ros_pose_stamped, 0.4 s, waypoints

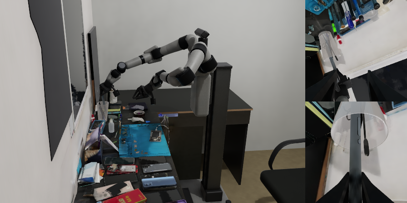R 646 -209 206, 49 -30 -82, 52 86 -1, 15. L 415 4 245, 79 -15 -60, 44 82 37, 41. Camera 499 1796 872, -10 -93 -34, -99 11 0
right_pose: {position: {x: 0.6464, y: -0.2090, z: 0.2058}, orientation: {x: 0.253, y: 0.919, z: -0.086, w: 0.288}}
right_gripper: {position: 0.0152}
left_pose: {position: {x: 0.4148, y: 0.0044, z: 0.2450}, orientation: {x: 0.294, y: 0.844, z: 0.067, w: 0.444}}
left_gripper: {position: 0.0414}

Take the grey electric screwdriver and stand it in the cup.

right_pose: {position: {x: 0.6518, y: -0.2082, z: 0.1863}, orientation: {x: 0.256, y: 0.918, z: -0.080, w: 0.291}}
right_gripper: {position: 0.0324}
left_pose: {position: {x: 0.4134, y: 0.0024, z: 0.2444}, orientation: {x: 0.296, y: 0.844, z: 0.066, w: 0.443}}
left_gripper: {position: 0.0424}
